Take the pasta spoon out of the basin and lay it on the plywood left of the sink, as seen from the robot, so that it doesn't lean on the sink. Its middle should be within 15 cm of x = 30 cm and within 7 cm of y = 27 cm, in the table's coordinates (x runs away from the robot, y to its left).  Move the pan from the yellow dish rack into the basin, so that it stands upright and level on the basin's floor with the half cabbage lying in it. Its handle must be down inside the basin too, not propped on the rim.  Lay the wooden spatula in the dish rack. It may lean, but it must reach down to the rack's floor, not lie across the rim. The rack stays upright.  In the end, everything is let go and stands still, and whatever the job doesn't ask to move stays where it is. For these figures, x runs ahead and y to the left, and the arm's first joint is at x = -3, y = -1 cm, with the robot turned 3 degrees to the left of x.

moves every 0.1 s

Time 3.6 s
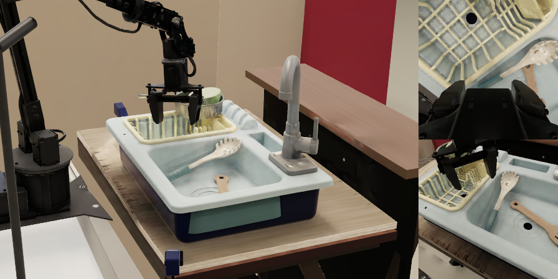C522 R484614539505599489404507527056

R500505495507507502472
R502509489513515502472
R503512485516520503483
R504511485517521503500
R504511484517522503500
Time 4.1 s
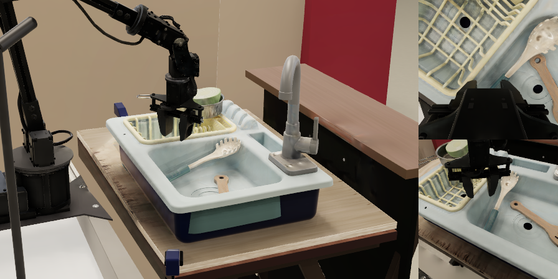C522 R484619535497599512414491551028

R504511484517522503500
R504512484517521503500
R504514483517521503500
R503517485517522505500
R503519485516523505500
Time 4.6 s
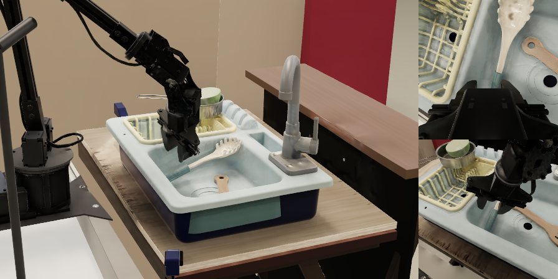C522 R486625529500590544437465570028

R503517491510515503500
R502514496504508502500
R501508499501504501500
R501504498
R502501498
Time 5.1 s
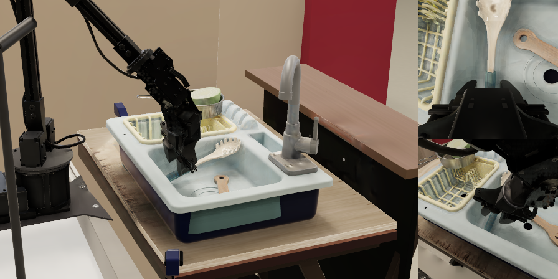C522 R486629528501587550445459573028

R502501498
R502501498
R501501498
hold
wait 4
R501507506
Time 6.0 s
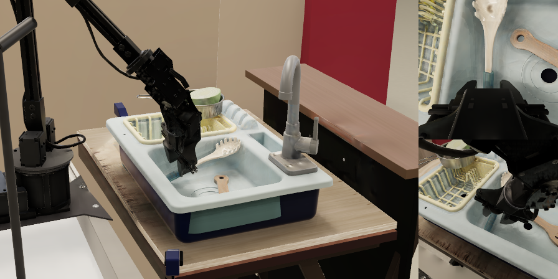C522 R487629528503587550447459574028

R501514511501501500500
R499515511
R498512509
R499506505500498500472
R498502503500498500472
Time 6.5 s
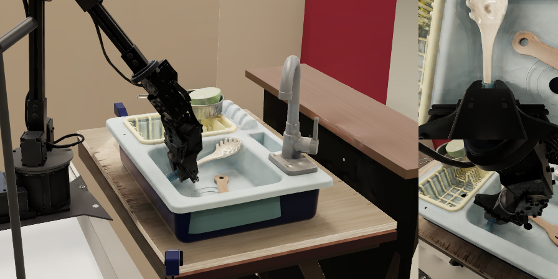C522 R487634531504586551448458574014

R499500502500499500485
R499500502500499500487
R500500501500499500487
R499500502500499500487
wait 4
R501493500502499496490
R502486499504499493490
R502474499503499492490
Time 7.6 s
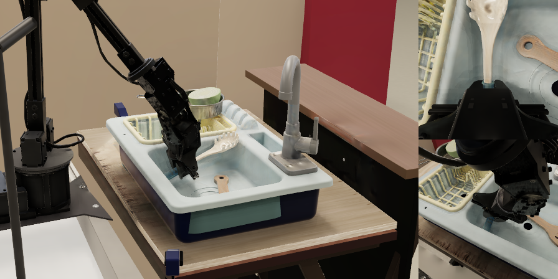C522 R487632532507584553443460572013

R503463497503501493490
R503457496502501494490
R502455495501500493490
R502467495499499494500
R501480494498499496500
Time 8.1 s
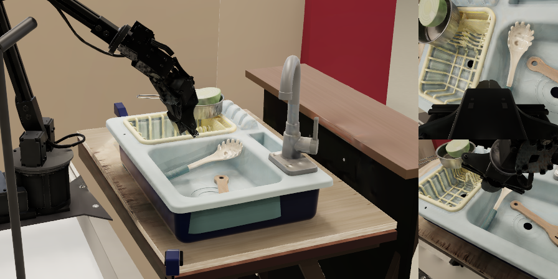C522 R487614533515579559441459570000

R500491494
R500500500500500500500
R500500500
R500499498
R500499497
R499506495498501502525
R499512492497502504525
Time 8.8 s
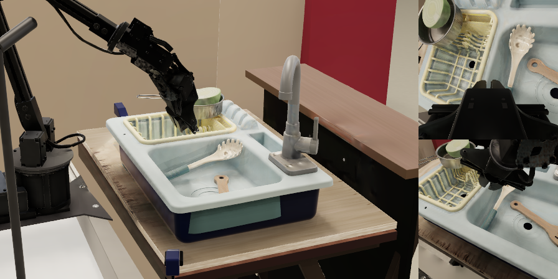C522 R487613533515579559441459569014

R499523488496504509517
R498532485495506512500
R497533486494506512500
R497530489494504510500
R497521494496502506500
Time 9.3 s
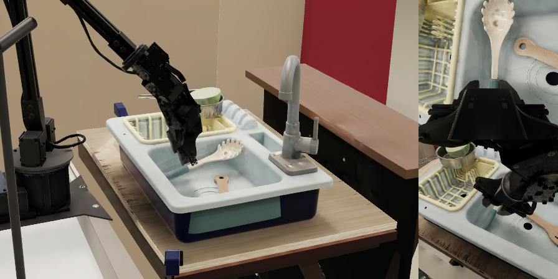C522 R487626530507584555454454576023

R498514498497500503500
R499506498
R499502498
R500501497
R500501497
R499501497
R500500497
R500501498
hold
R499508503
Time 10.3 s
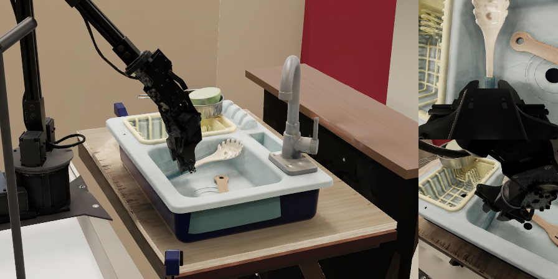C522 R487629530506585553456455578023

R499515507500499501500
R499515509
R501511509
R502504506502502500476
R500501504502502501476
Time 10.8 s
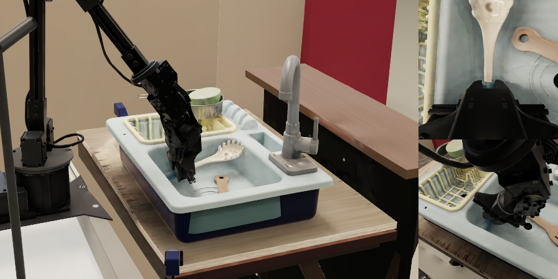C522 R486635532503586551455455577014

R502500502501501500486
R502500501501501500487
R502500501501501499487
hold
R502500501
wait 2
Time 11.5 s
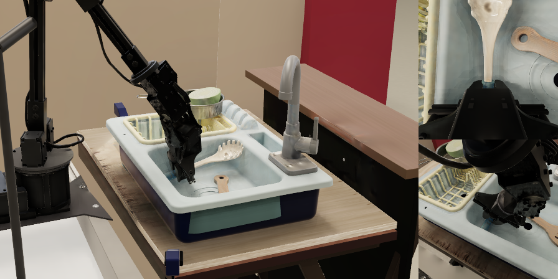C522 R486634532503585552455455577013

R503493501502501495490
R505486502504501492490
R504473502503500492490
R502462501503500493490
R501455500502500493490
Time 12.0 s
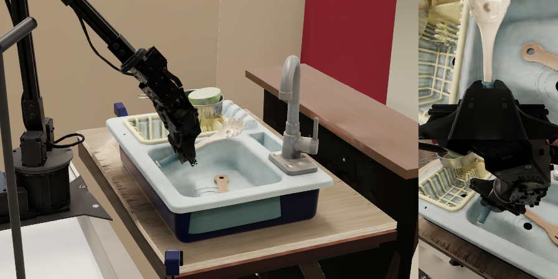C522 R488625534513581557452454575013

R500454497501500493490
R500465496500499495490
R499478496499499497490
R497490496
R497496497
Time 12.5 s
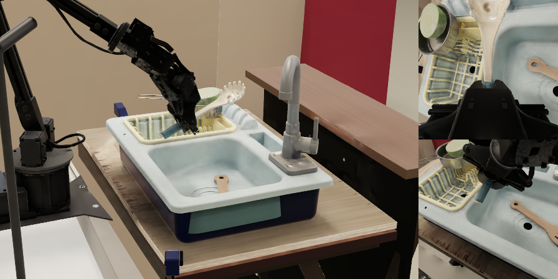C522 R489612534518578560448455573013

R497498496
R497498496
R497499497
R497499497
R499499498
R499499498
